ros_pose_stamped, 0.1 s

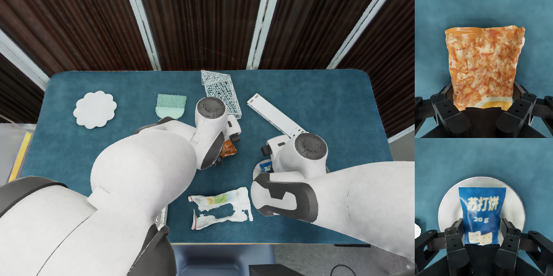R 382 -244 28, 0 -1 -100, 29 -96 0, 54. L 491 -31 15, -1 -1 -100, -94 -33 1, 80. Camera 216 -15 849, 36 0 -93, -3 -100 -1
right_pose: {position: {x: 0.3818, y: -0.2443, z: 0.0277}, orientation: {x: 0.990, y: 0.144, z: -0.002, w: 0.003}}
right_gripper: {position: 0.0541}
left_pose: {position: {x: 0.4911, y: -0.0313, z: 0.0147}, orientation: {x: 0.815, y: -0.580, z: -0.001, w: 0.006}}
left_gripper: {position: 0.0803}

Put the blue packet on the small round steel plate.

right_pose: {position: {x: 0.3848, y: -0.2438, z: 0.0277}, orientation: {x: 0.989, y: 0.145, z: -0.002, w: 0.003}}
left_pose: {position: {x: 0.4953, y: -0.0338, z: 0.0124}, orientation: {x: 0.820, y: -0.573, z: -0.003, w: 0.002}}
left_gripper: {position: 0.0408}
